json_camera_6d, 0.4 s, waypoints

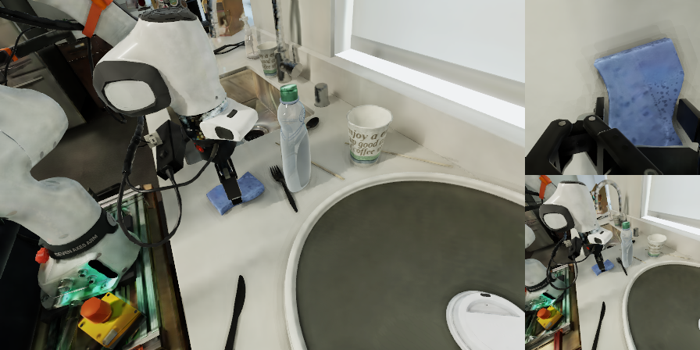R -65 33 568, 17 70 69, -30 -63 72, 70. Camera 415, -18 -72 -67
{"arm": {"position": [-0.065, 0.033, 0.568], "rotation": [-0.939, 0.328, -0.106, -0.301, -0.629, 0.717], "gripper": 0.070}}

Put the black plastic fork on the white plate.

{"arm": {"position": [-0.068, 0.043, 0.566], "rotation": [-0.946, 0.311, -0.095, -0.277, -0.616, 0.737], "gripper": 0.087}}
